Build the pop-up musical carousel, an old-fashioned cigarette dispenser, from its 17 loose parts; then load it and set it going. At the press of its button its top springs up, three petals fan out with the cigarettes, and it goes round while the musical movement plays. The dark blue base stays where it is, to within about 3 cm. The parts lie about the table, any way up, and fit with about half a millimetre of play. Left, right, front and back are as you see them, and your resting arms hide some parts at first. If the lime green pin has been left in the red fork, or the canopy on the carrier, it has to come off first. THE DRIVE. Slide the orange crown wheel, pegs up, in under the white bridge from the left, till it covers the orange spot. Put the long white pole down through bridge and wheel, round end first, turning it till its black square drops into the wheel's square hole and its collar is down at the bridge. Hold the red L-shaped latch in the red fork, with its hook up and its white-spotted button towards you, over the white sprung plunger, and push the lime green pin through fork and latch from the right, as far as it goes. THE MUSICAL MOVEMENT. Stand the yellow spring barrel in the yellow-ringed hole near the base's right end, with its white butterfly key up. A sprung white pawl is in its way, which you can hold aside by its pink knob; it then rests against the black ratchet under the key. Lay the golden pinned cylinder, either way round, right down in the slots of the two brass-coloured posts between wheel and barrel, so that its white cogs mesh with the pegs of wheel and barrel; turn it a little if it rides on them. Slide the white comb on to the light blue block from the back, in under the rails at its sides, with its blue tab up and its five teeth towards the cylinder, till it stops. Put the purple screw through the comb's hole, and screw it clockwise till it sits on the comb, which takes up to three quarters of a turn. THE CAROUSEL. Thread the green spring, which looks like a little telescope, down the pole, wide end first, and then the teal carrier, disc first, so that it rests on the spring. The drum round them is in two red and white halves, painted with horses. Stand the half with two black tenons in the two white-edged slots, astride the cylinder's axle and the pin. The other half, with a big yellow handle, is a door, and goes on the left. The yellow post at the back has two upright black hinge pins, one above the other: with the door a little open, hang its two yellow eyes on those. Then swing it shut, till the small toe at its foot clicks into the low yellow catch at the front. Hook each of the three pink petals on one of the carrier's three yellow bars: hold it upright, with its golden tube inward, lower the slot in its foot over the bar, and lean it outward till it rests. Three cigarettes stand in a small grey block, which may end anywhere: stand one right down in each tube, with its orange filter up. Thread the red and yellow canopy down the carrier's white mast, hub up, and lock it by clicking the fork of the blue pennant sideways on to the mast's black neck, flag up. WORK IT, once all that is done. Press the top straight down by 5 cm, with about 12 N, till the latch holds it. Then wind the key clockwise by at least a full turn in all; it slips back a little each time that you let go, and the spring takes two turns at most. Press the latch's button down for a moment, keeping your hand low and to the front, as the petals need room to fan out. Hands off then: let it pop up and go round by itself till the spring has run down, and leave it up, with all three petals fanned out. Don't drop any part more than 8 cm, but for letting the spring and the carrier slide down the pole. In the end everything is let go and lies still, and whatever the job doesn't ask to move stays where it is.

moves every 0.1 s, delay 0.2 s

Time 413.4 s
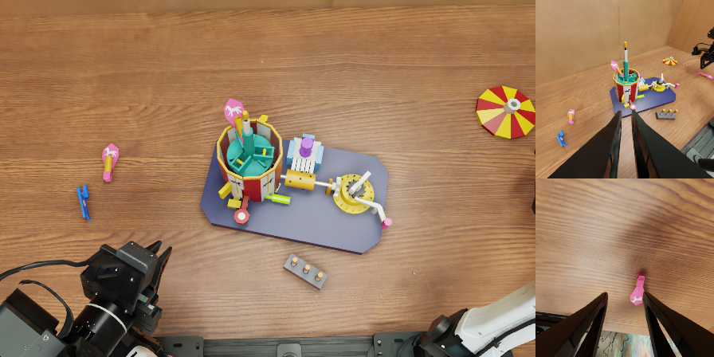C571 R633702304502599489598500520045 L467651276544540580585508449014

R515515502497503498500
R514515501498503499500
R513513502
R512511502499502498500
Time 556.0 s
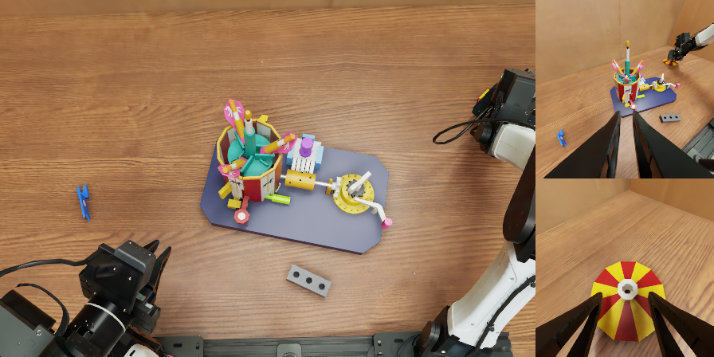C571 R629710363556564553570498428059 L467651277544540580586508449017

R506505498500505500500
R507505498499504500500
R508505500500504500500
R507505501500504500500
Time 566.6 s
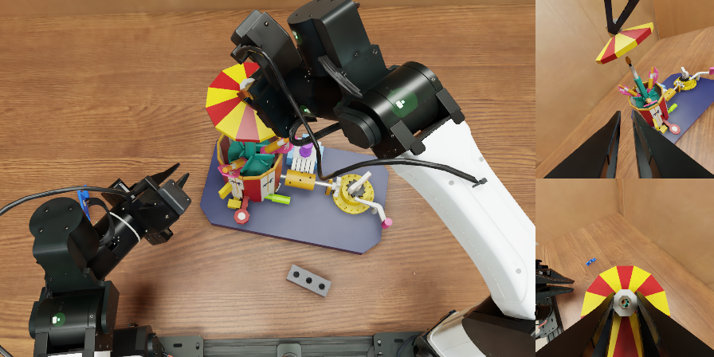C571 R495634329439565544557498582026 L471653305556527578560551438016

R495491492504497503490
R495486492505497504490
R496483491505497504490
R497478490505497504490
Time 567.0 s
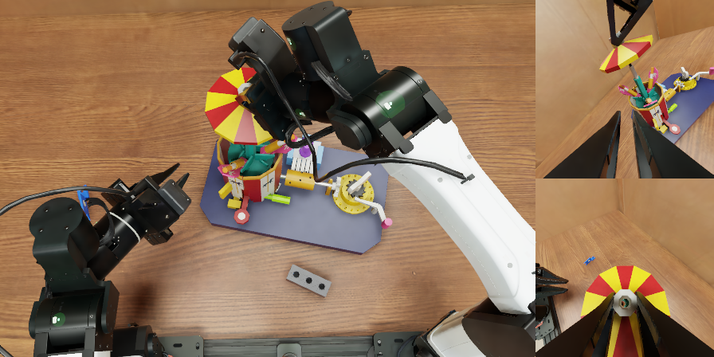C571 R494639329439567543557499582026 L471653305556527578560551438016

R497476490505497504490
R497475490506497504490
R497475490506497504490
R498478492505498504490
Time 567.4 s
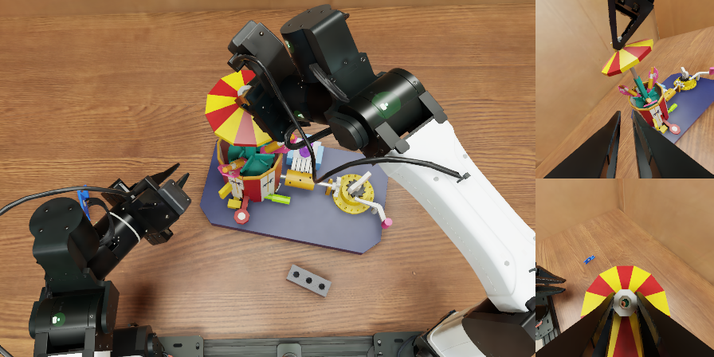C571 R494639329439567542556499583026 L471653305556527578560551438016

R499483496504499503490
R499491499
R498496501
R498496501
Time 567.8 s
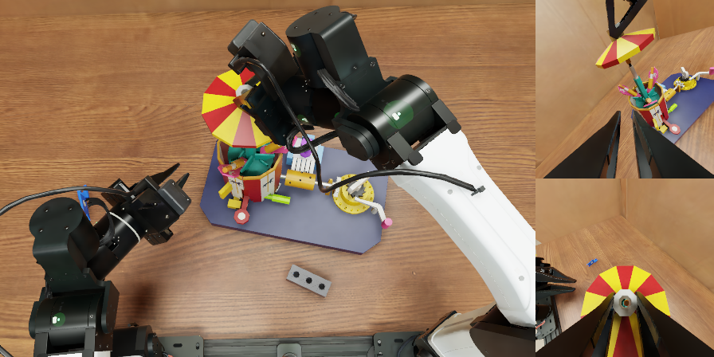C571 R494635327436564544555497584026 L471653305556527578560551438016

R499497502
R500497502
R500498502
R500499502
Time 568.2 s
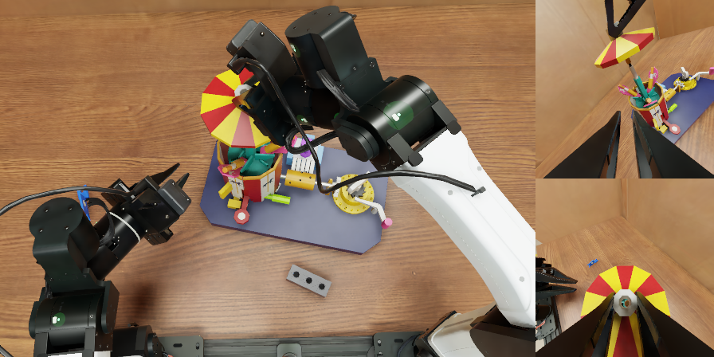C571 R493634326436563544555497584026 L471653305556527578560551438016

hold
hold
R500502501
R500502501
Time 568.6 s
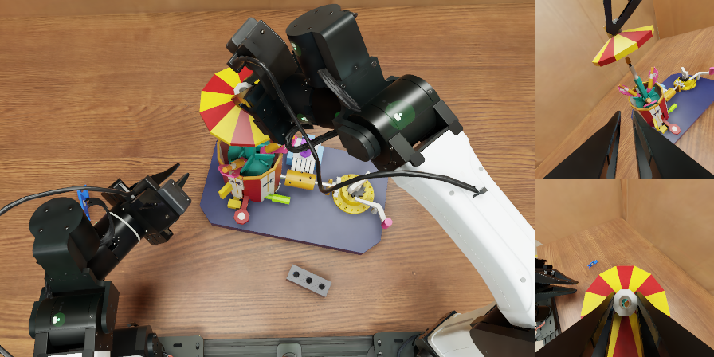C571 R493633327436562544555497584026 L471653305556527578560551438016

R500502501
R500502501
hold
R500502501
R500502501
R500502501
hold
R502506503499500499490
R503508504498501499490
R504511505
R504512505498501498490
R503516503497500498490
R503519503497500498490
R503523502497500497490
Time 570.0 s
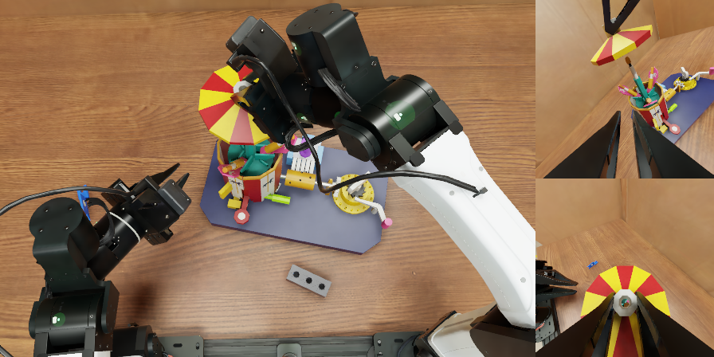C571 R493633327435562545554496584026 L471653305556527578560551438016

R504524501496500497490
R504521500496500497490
R504516500497501498490
R504515500497501498490
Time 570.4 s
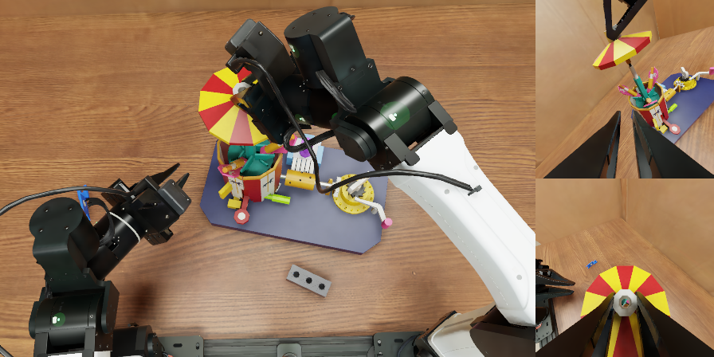C571 R493635328435562545554496584026 L471653305556527578560551438016

R505515499497501498490
R505514499497501498490
R505509499497501498490
R504502500
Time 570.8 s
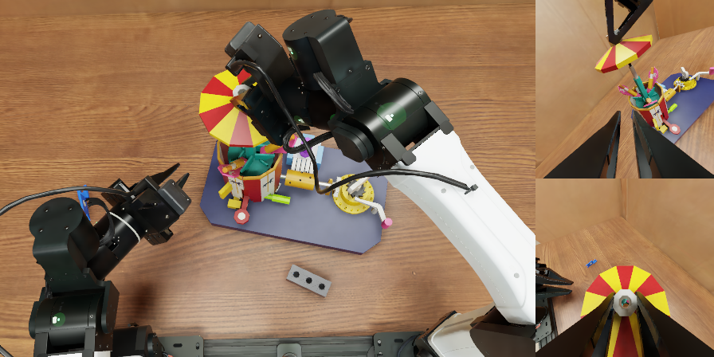C571 R493638327436564544554497584026 L471653305556527578560551438016

R503500500
hold
hold
hold
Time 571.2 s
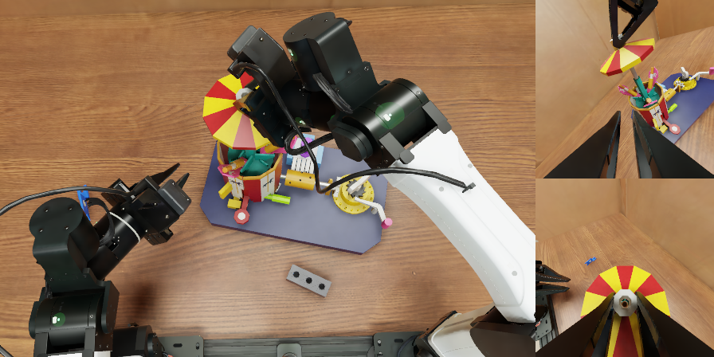C571 R494639328437565543555497584026 L471653305556527578560551438016

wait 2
R500498500
R500498501
R502499502
R501501502
R500502501
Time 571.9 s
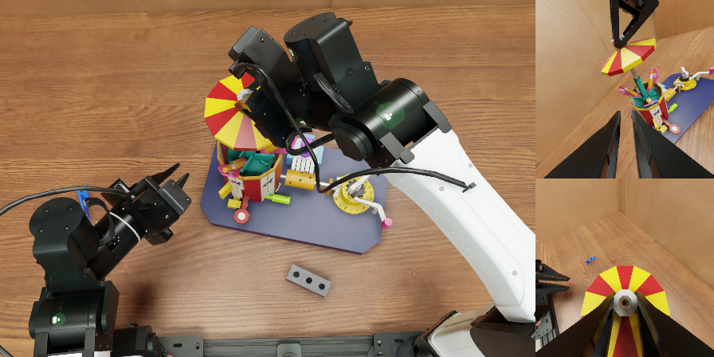C571 R494639328438565543555497583026 L471653305556527578560551438016

R499504499
R499507499
R500512498
R500516497
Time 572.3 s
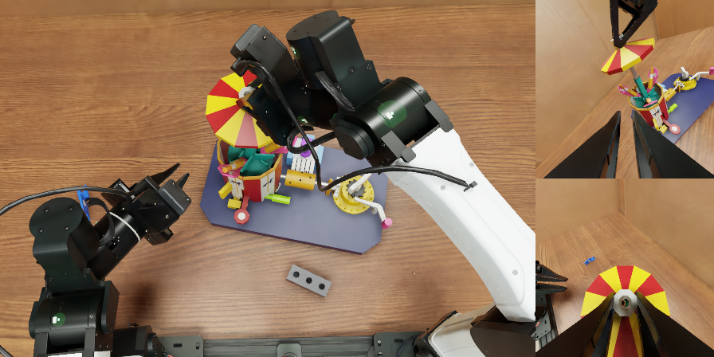C571 R494640329438565544556497583026 L471653305556527578560551438016

R501520497
R501525497497499499490
R501530497496499498490
R501535497495499497490
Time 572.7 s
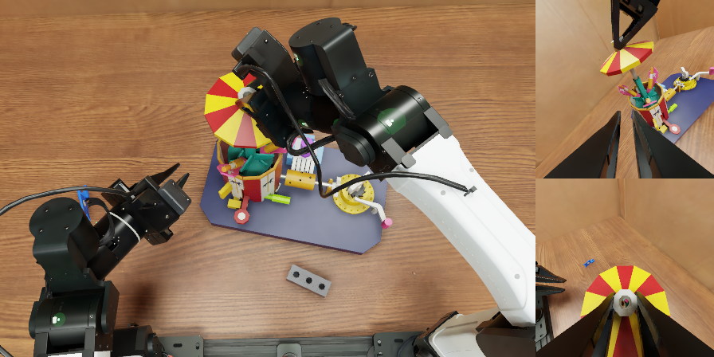C571 R494640329435561546555496583026 L471653305556527578560551438016

R501539498494500496490
R501542498493500495490
R501544498492500494490
R502546498491500493490
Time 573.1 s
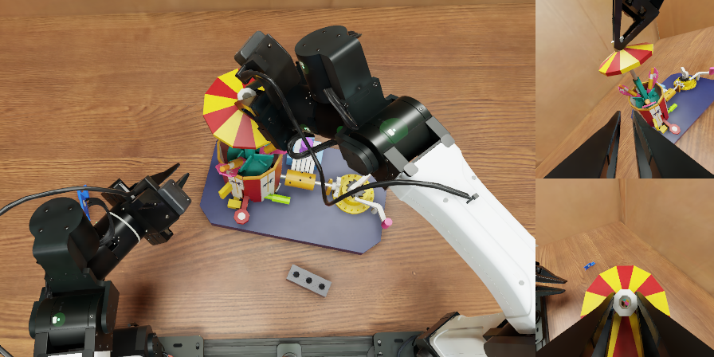C571 R494640328433557547555495584026 L471653305556527578560551438016

R502548499491500493490
R502550499491500493490
R502549499491501492490
R502549499490501492490
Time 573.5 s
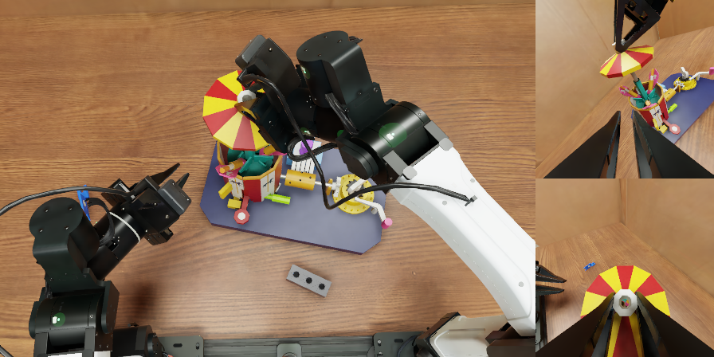C571 R494641328432555548554495584026 L471653305556527578560551438016

R502548499490501491490
R501547499490501492490
R501545499490501492490
R501545499490501492490
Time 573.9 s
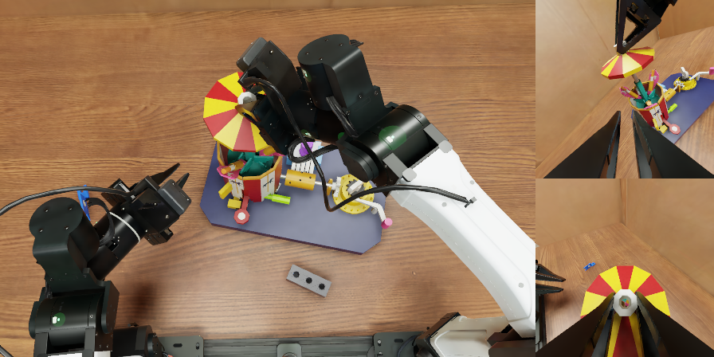C571 R494642328432556547554495584026 L471653305556527578560551438016

R501544500491501492490
R501544500491501492490
R501541500491501492490
R500538500492500493490
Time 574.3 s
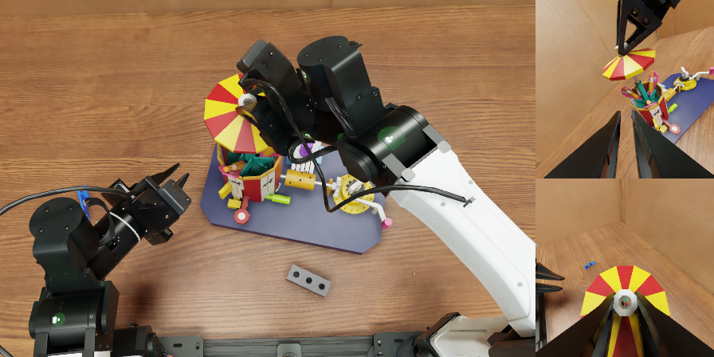C571 R494644328432557547554496584026 L471653305556527578560551438016

R500535500492500494490
R500534499493500494490
R501533499493501494490
R501533499493501493490
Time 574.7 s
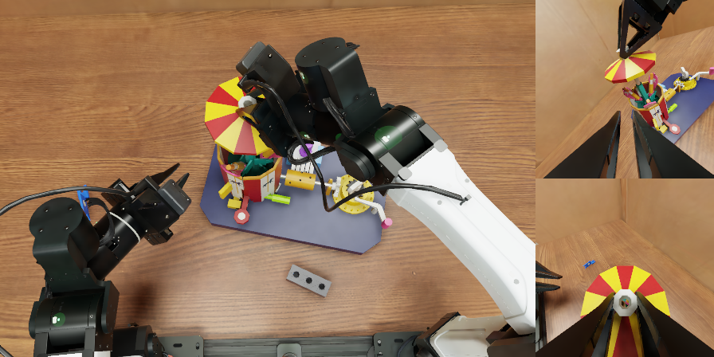C571 R494645328432557546554496584026 L471653305556527578560551438016

R501532500493501494490
R501531500493500494490
R500531500493494494490
R500530499494488494490
R499528499495484494490
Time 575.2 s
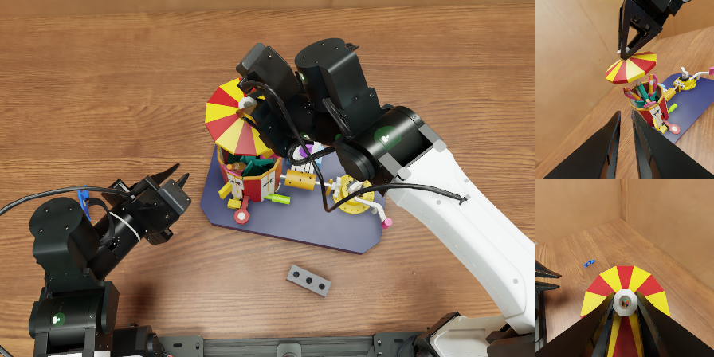C571 R494646328432558545554497584026 L471653305556527578560551438016

R497525499496481494490
R496523498497479495490
R496521498498478495490
R497520498499484496490
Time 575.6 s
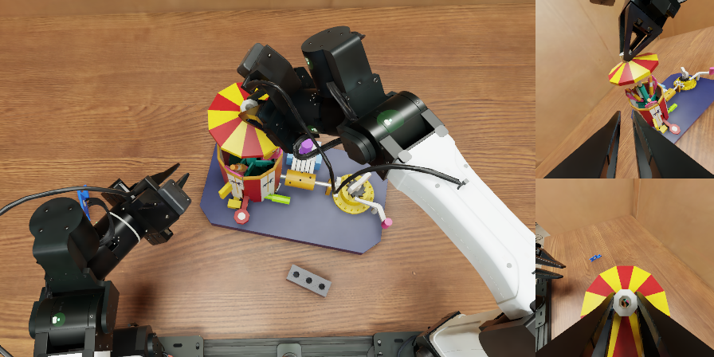C571 R495647328427560533539498592026 L471653305556527578560551438016

R497519499499490497490
R498519500498494496490
R498520501497497496490
R499520502497498496490
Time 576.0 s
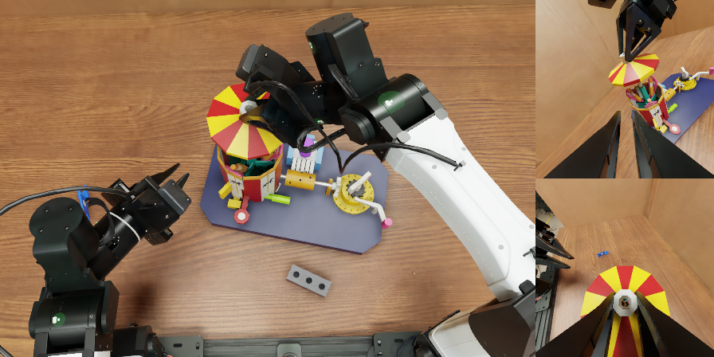C571 R494647327424560525528496596026 L471653305556527578560551438016

R499520503496499496490
R499520503496500496490
R499520503496500496490
R499520503496507496490
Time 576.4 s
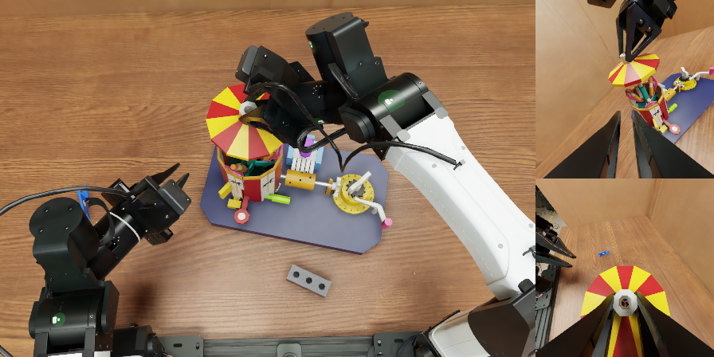C571 R494647327423560524526496596026 L471653305556527578560551438016

R498520503496514496490
R501521503494521496490
R502521501493525495490
R504521502493527495490
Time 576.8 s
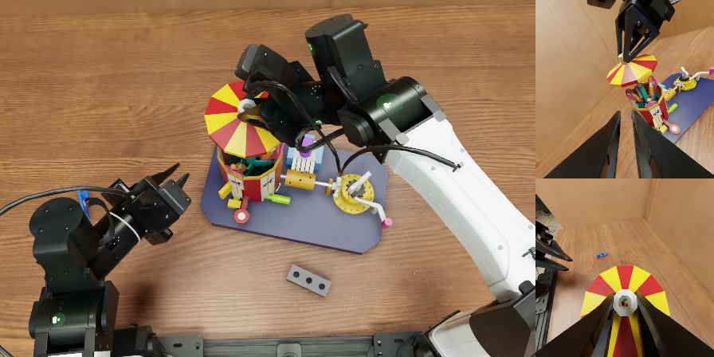C571 R493647328425559530534495594026 L471653305556527578560551438016

R504521502493528495490
R504521502493528496490
R504521502493528497490
R504521502493528497490
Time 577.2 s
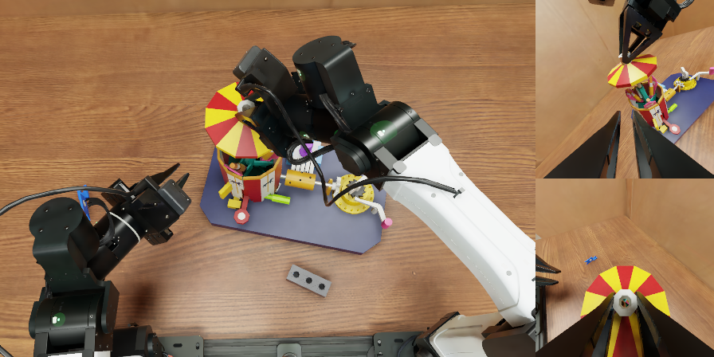C571 R493647328435560546555496583026 L471653305556527578560551438016

R504521502493528497490
R503521501494520497490
R503521500495513497490
R502521499495507497490
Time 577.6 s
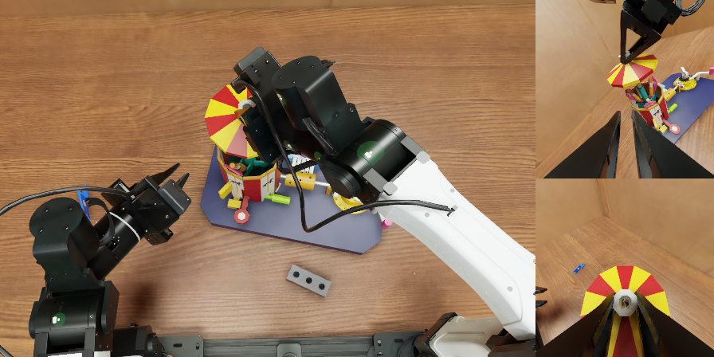C571 R494647329447561559574498567026 L471653305556527578560551438016

R501521499495504496490
R501521498496503496490
R500520498496502496490
R500521498496502495490
